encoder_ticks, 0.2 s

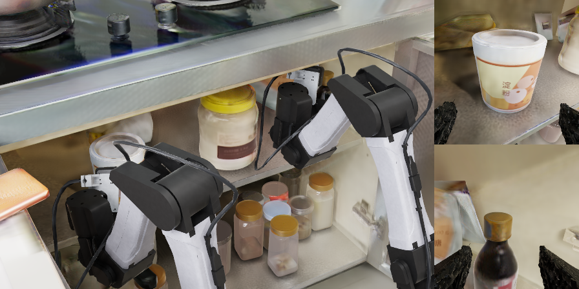R joints 3 117 59 64 61 -8, 480 -313 137, 52 -85 6, -85 -52 5, 64. L joints 19 102 33 59 46 7, 424 204 77, 88 -47 -12, -47 -88 2, 94. Camera -601 515 861, 75 -39 -54, -48 -88 -2
2083,3376,2719,2777,2742,1953,64,2265,3208,2426,2718,2573,2127,94

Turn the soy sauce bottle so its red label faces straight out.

2085,3264,2569,2776,2598,2012,72,2265,3208,2426,2718,2573,2127,94
